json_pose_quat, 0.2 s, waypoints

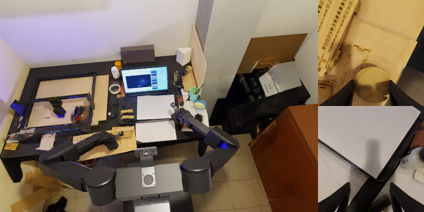R 502 -198 112, 52 24 -82, 53 -84 9, 52. L 344 250 51, 7 -17 -98, -90 -44 1, 46. Camera -161 -49 1335, 52 -3 -85, -9 -100 -3
{"right": {"position": [0.502, -0.198, 0.112], "rotation": [0.041, -0.912, -0.278, -0.300], "gripper": 0.052}, "left": {"position": [0.344, 0.250, 0.051], "rotation": [0.052, 0.845, -0.527, 0.076], "gripper": 0.046}}

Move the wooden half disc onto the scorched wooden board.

{"right": {"position": [0.475, -0.161, 0.081], "rotation": [0.056, -0.911, -0.324, -0.248]}, "left": {"position": [0.346, 0.278, 0.034], "rotation": [0.045, 0.851, -0.517, 0.075], "gripper": 0.040}}
